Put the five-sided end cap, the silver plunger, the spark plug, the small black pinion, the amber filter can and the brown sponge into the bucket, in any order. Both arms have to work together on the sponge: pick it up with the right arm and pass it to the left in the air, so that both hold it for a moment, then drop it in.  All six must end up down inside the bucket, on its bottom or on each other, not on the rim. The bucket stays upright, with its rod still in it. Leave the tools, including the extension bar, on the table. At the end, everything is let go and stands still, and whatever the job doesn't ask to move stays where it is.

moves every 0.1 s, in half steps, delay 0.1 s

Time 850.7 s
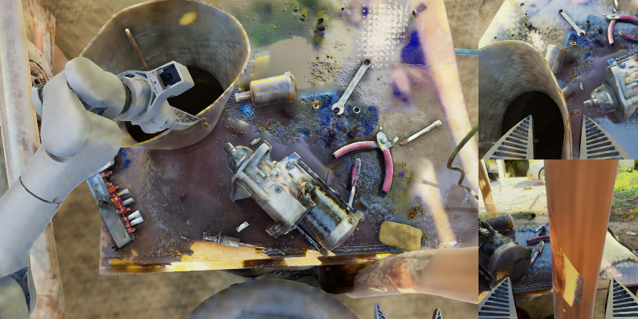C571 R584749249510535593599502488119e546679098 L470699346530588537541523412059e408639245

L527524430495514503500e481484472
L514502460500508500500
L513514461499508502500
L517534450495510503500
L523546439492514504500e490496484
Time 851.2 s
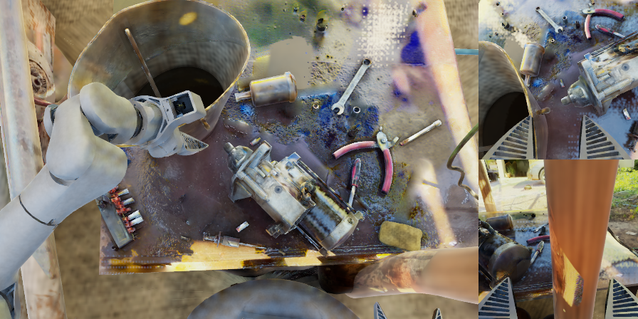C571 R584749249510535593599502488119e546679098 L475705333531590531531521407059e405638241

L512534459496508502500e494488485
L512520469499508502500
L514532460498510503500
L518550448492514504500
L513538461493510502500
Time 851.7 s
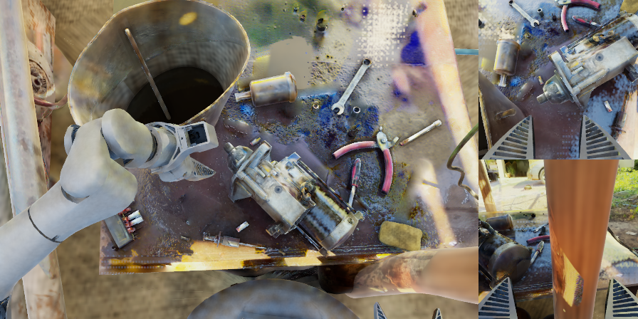C571 R584749249510535593599502488119e546679098 L478714323530592524523518404059e403638239

L511540463495508503500
L513550454495510503500e497500495
L514562447492512504500e497500498
L511528470497510500500
L512532469496510502500
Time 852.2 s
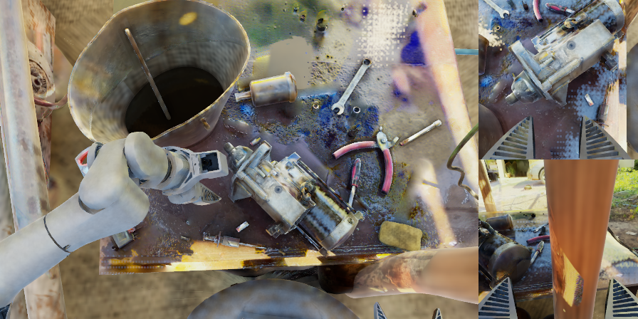C571 R584749249510535593599502488119e546679098 L481726313529594517514513402059e402639239

L512548459495510503500
L511560450493512505500
L507540465495508503500
L508542468495508503500
L510552462495512503500
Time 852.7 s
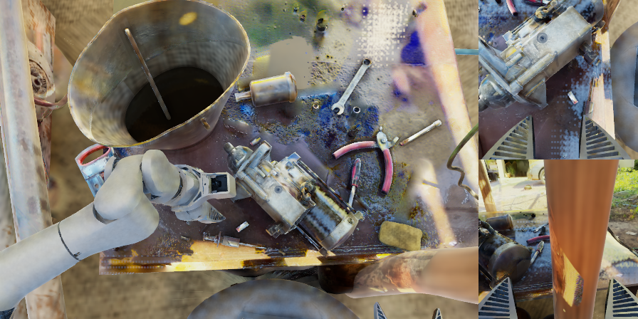C571 R584749249510535593599502488119e546679098 L483737304527596510505509401059e402642240

L510560455495514503500
L508542468496510502500
L504536475496506502500
L505536481498506503500
L506534479499506502500
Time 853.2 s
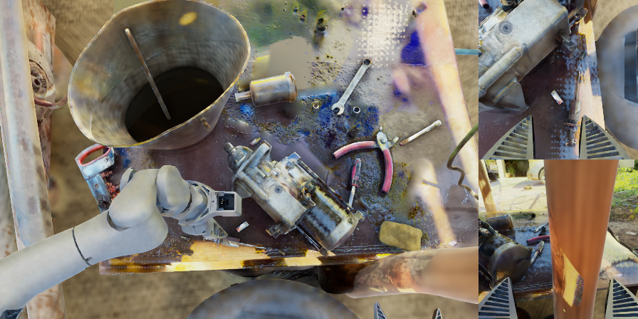C571 R584749249510535593599502488119e546679098 L485747296526597505497506400059e402645242

L506528482497506500500
L503522487e503498505
L503518490499504502500
L505508497
L504508495
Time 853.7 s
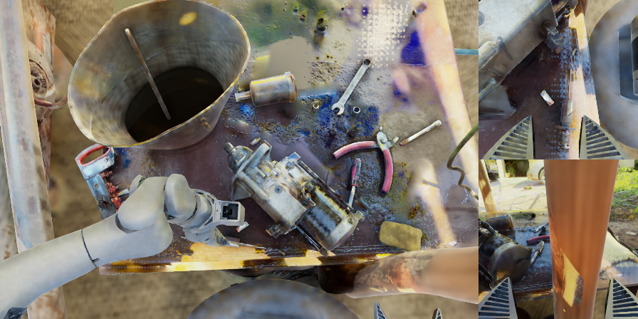C571 R584749249510535593599502488119e546679098 L485753293525597502493504400059e403646243

L503510492500502500500
L502512491497504500500
L501512493
L502510494
L501506496
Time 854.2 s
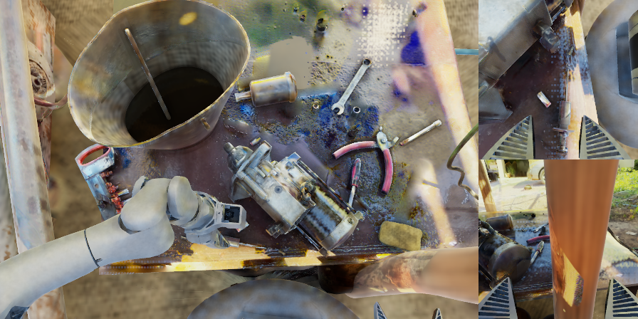C571 R584749249510535593599502488119e546679098 L486755292525597501491503400059e404646244

hold
hold
hold
L501526493500504500476
L500550490500508500477
L501566486498510499489
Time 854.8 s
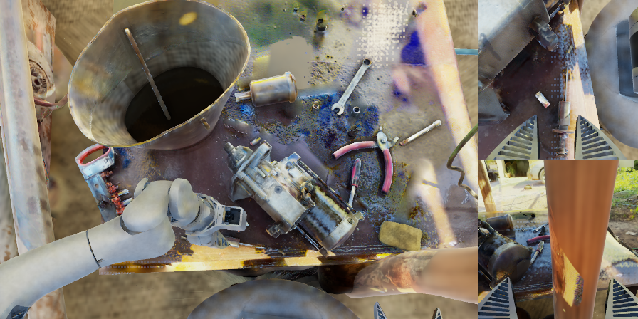C571 R584749249510535593599502488119e546679098 L486758291524597501489503401040e404648244

L501570486500510497500
L499550492501506498500
L502542494500504500500
L502544497
L504542498
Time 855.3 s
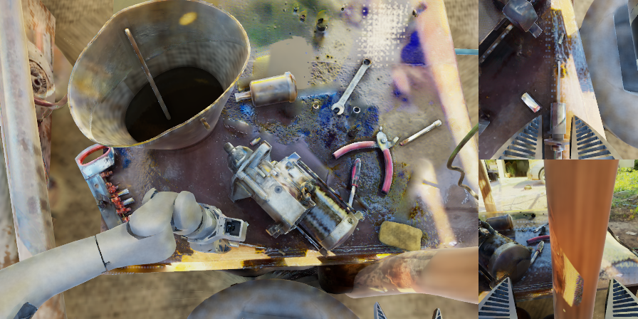C571 R584749249510535593599502488119e546679098 L486772289525597499483504402034e404653246

L504534498500502500500
L504524501
L504518501
L503510502500500500465e499512502
L500504500500500500465e497510498
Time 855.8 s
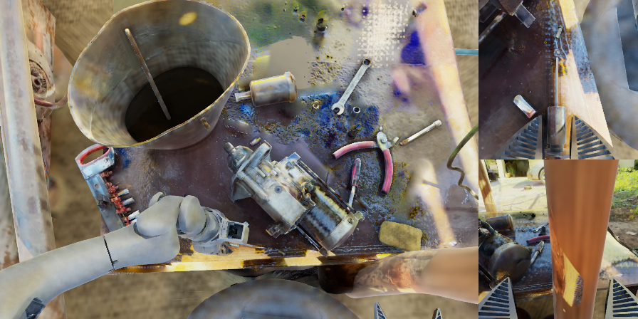C571 R584749249510535593599502488119e546679098 L487778289525597499482504402028e406656248

L497504498500500500479
L496502499500500500479
L496502499500500500479
L484480508499494502490
L471460518498488503490
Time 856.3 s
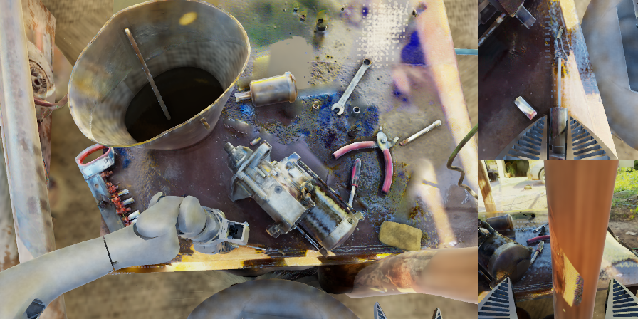C571 R584749249510535593599502488119e546679098 L487778289526597499482504402021e405657248

L460430532500484503490
L452412541500480503490
L469440529502486501490
L488476516503494500490
L496496502
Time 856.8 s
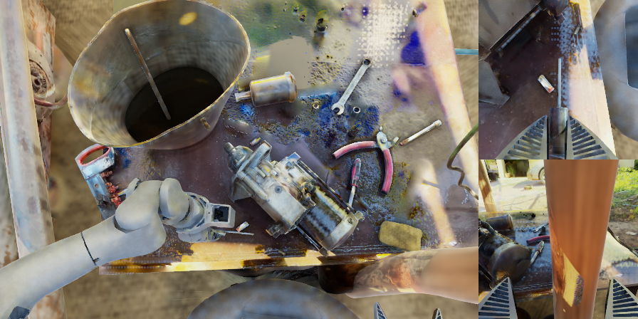C571 R584749249510535593599502488119e546679098 L479765294524597501492503400021e402651243

hold
hold
hold
L491474508500494500490
L482452516499490502490
L472426529502484501490
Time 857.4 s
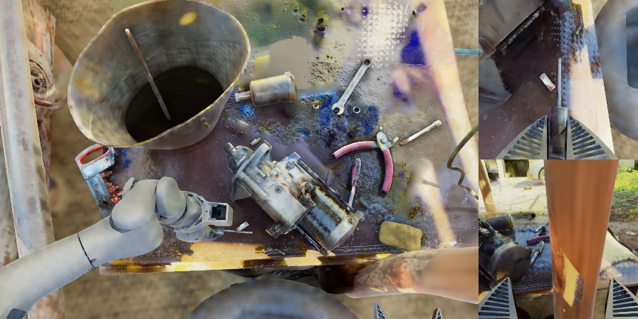C571 R584749249510535593599502488119e546679098 L478762295523597502495503400021e401650242

L467412538503480500490
L467402548504478498490
L468400554504476498490
L473400560505474497490
L479400562507474495490
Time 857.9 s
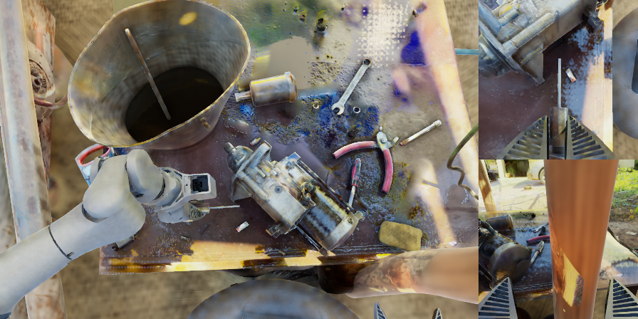C571 R584749249510535593599502488119e546679098 L471740305523597508512505401021e400643238

L481402566508474493490
L481404566508476493490
L480406568508476493490
L480406571509476492490e520454500
L478410577509474492490e526452503
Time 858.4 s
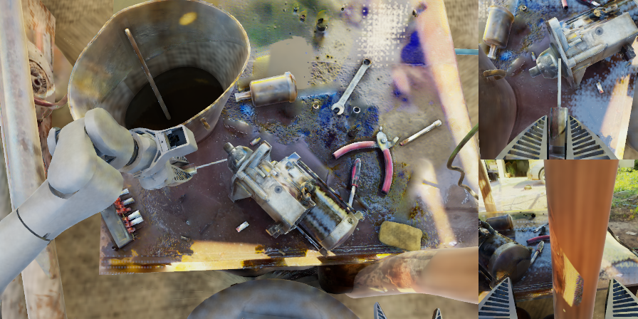C571 R584749249510535593599502488119e546679098 L466718321526595518533509406021e403636237

L476404585511474493490
L478436580508476493490
L481466572505478494490
L481482569503480492490
L485506567502480494490e532490528
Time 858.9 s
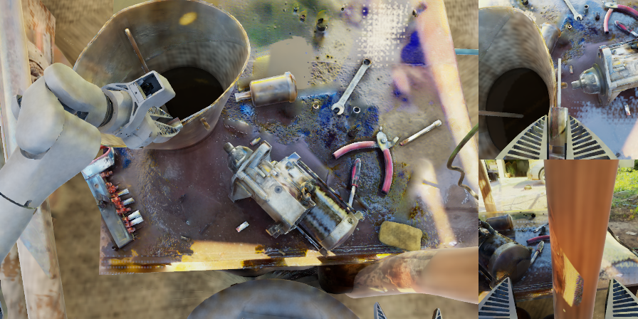C571 R584749249510535593599502488119e546679098 L460702340527592530552512416021e409629241

L490526568501482496490e534498532
L491528569502482497490
L499542560502484494490
L500560548501484496490
L500566546498484496490
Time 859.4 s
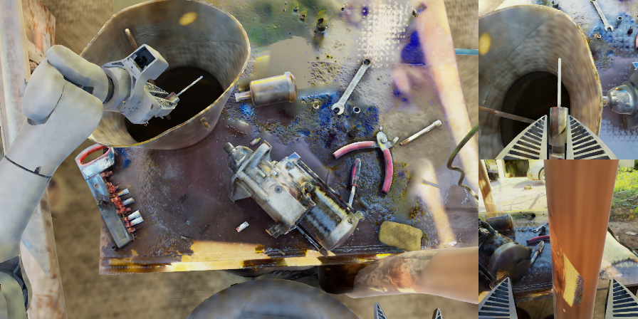C571 R584749249510535593599502488119e546679098 L458708357525589537566512426021e415631248

L500546526497490498490
L501546524498490499490
L504552537500486497490
L503570538498484496490e529526531
L502550520497490498490
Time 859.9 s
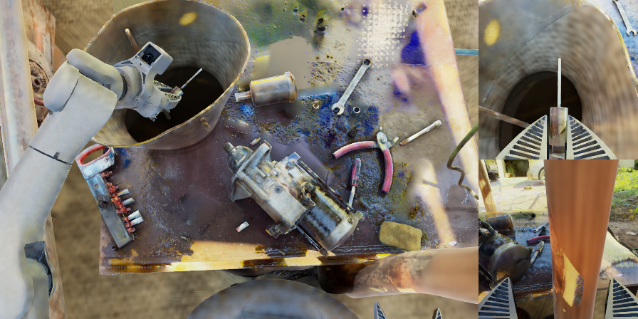C571 R584749249510535593599502488119e546679098 L458720366523589539574510434021e420637254

L503542525500490500490
L506552535501486498490
L507570536500484497490
L505548519500492497490
L508548519500490497490
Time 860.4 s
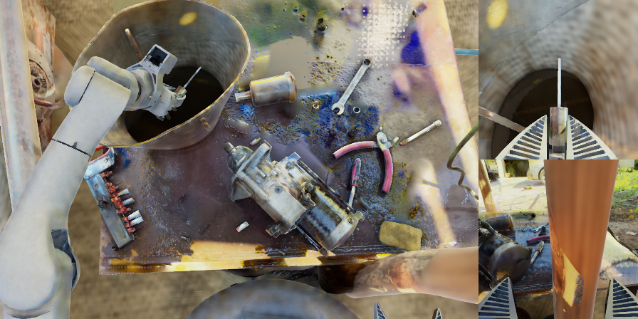C571 R584749249510535593599502488119e546679098 L458733373520589541581509443021e425643260

L508556529500484497490
L508574532500482497490
L508550519501490498490
L508552516500490500490
L507560523501484498490e532530518
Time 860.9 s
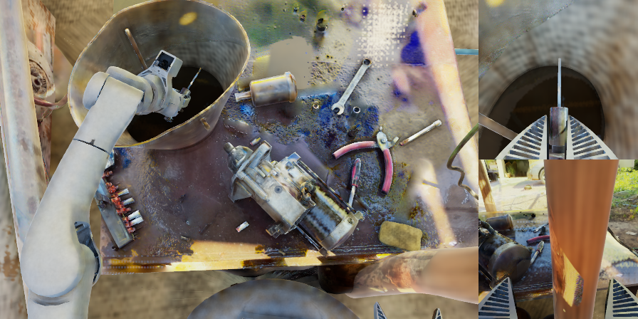C571 R584749249510535593599502488119e546679098 L459746379516588545588508453021e431651265

L510568523500482497490
L505546517500488500490
L506538512501490498490
L506538512501490498490
L501540508500490500490
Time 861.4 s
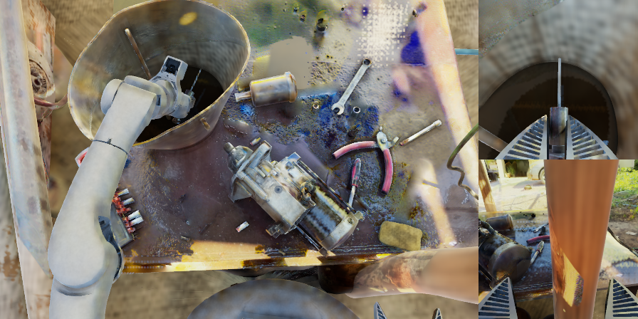C571 R584749249510535593599502488119e546679098 L459757383511588546593507463021e437656267

L505530507501492498490
L505524507501494498490
L502520504
L503514505500496500490
L501512506
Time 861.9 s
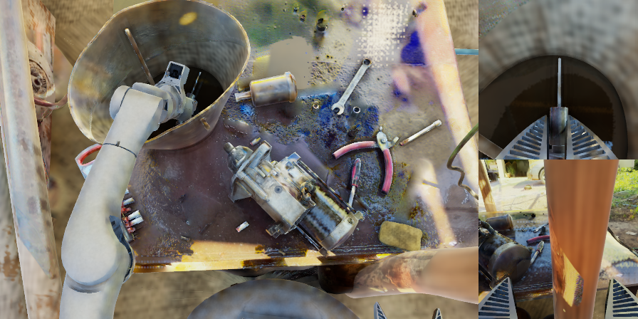C571 R584749249510535593599502488119e546679098 L459763384509588547595507469021e440660269

L503512505501496498490e502510501
L503512505e497510500
L498516503502496501490
L500512500
L503506500500500500522
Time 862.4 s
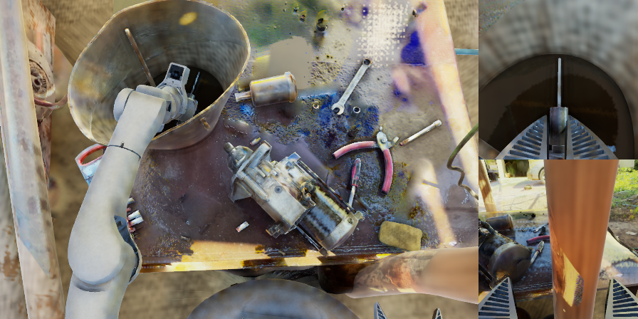C571 R584749249510535593599502488119e546679098 L459765385507587548596508472021e441662269

L502502501500500500522
L500500503500500500520
L499500502500500500505
hold
hold
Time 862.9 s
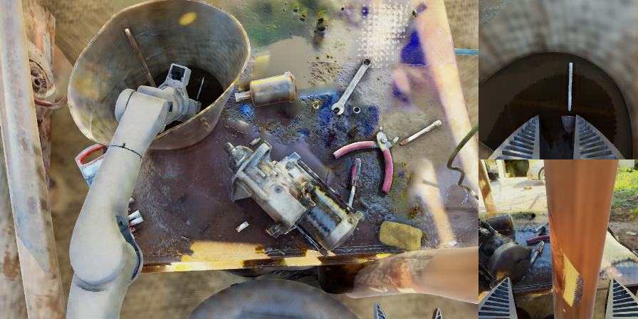C571 R584749249510535593599502488119e546679098 L460766385507588548596507472041e441662269

hold
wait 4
L504472501502504501500
L510444503502508501500
L515416507504512501500
L521400512504514501500
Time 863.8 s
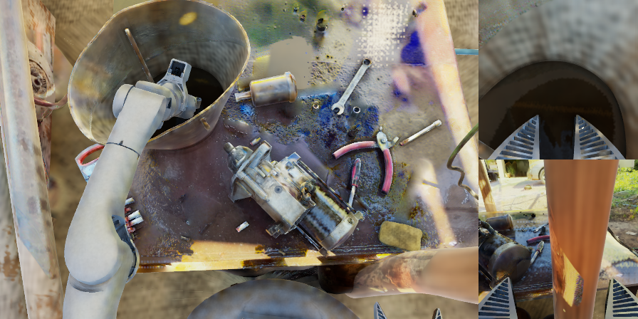C571 R584749249510535593599502488119e546679098 L461759386509587549594508468042e440659269

L526390515506516502500
L534382519509516502500
L538380517510518503524e499450489
L539382515510518503524
L545386510510516503540
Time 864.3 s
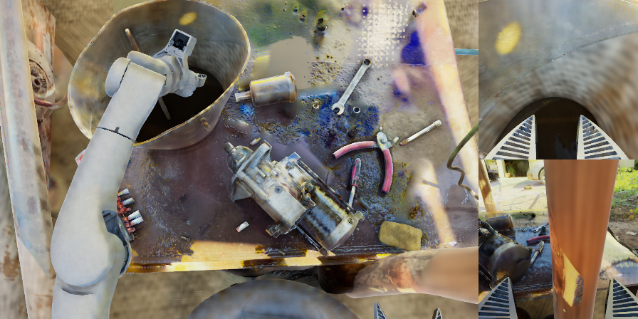C571 R584749249510535593599502488119e546679098 L467732390514584553589514456057e441647267

L545386510512516504540
L553390506512518504540
L560392504511518506526
L570420502509518507513
L576444501508516506500
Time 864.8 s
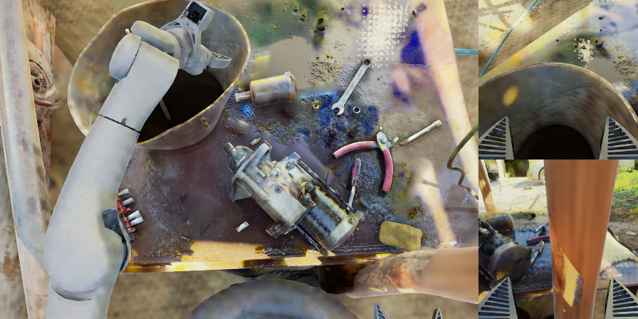C571 R584749249510535593599502488119e546679098 L479707392518580558581522445116e445636264

L575462498508516506500
L548476497505510504500
L549498496503510505500
L563512494504512508500
L580518492503516510500
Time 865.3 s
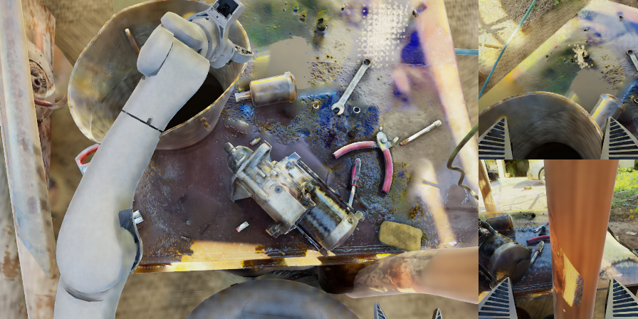C571 R584749249510535593599502488119e546679098 L493701392520578560573529438118e450633264

L553514494501510506500
L552520492502510504500
L556532493504510508500
L573540489503514510500
L553528491501510506500
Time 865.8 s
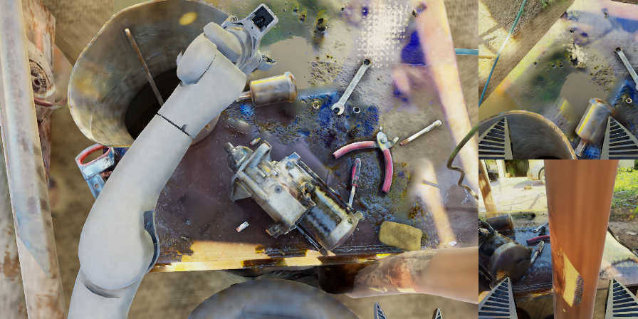C571 R584749249510535593599502488119e546679098 L507706390520577560565536433118e456635265

L546536490501510506500
L546548490502510507500
L557558486501512508500
L540540488501508506500
L527546491501508506500
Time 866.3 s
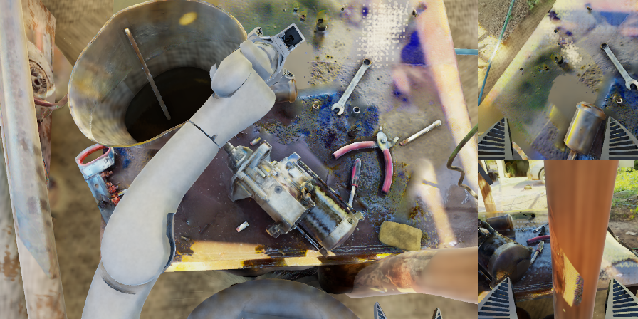C571 R584749249510535593599502488119e546679098 L518716388520578560557541428118e461640267

L523562490501510506500
L524578489499510507500
L516552492499506504500
L511552493499506504500
L502564497499506504500
